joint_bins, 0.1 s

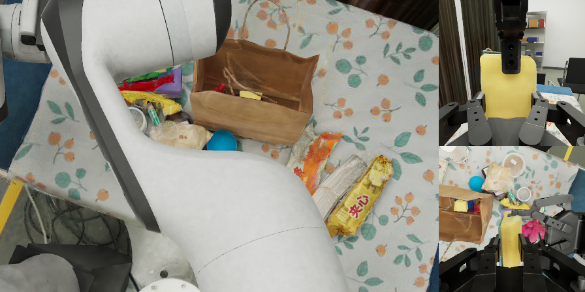R joints 35 8 5 -98 4 108 155, 461 157 363, -3 8 -100, -32 94 9, 24. L joints -7 -4 30 -147 -83 94 98, 460 174 310, 32 -94 -9, -95 -33 0, 53. Camera 203 -44 1125, 17 7 -98, 37 -93 0

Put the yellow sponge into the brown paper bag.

128 128 128 128 128 128 128 0 128 128 128 128 128 128 128 40
